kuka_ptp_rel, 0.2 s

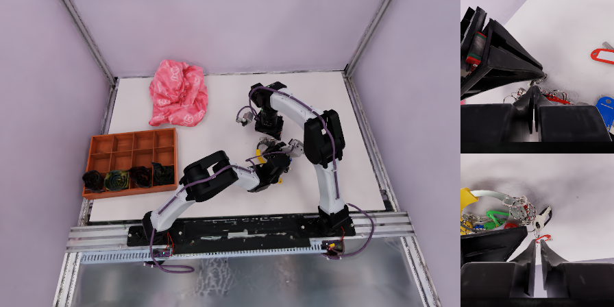R joints 27 126 106 -75 5 -42, 354 -167 63, -4 -12 -99, 94 -34 0, 9. L joints -67 134 75 44 -46 23, 332 -153 53, 92 -34 -18, -38 -75 -54, 2. Camera -177 47 947, 47 -2 -89, -5 -100 0

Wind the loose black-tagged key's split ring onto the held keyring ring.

R: PTP_REL {A1 0.18, A2 0.42, A3 0.70, A4 -0.30, A5 0.00, A6 0.18}
R: GRIP(9.0)
L: PTP_REL {A1 -0.01, A2 0.01, A3 -0.05, A4 -0.03, A5 -0.01, A6 -0.16}
L: GRIP(0.0)
